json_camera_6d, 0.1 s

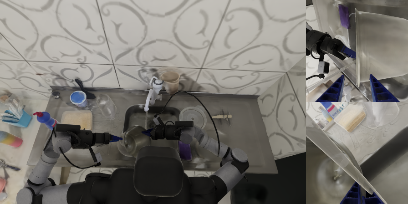R -61 184 1046, -92 0 40, 37 -40 84, 4. L -181 202 900, 77 21 60, -64 34 69, 40. Camera 1128, 2 -48 -88
{"right": {"position": [-0.061, 0.184, 1.046], "rotation": [-0.161, -0.917, -0.366, 0.367, -0.400, 0.840], "gripper": 0.004}, "left": {"position": [-0.181, 0.202, 0.900], "rotation": [0.065, 0.917, -0.394, -0.636, 0.343, 0.692], "gripper": 0.040}}

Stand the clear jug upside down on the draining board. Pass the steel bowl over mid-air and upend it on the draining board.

{"right": {"position": [-0.061, 0.184, 1.046], "rotation": [-0.160, -0.917, -0.366, 0.367, -0.400, 0.840], "gripper": 0.000}, "left": {"position": [-0.179, 0.203, 0.904], "rotation": [0.068, 0.914, -0.401, -0.637, 0.349, 0.687], "gripper": 0.040}}
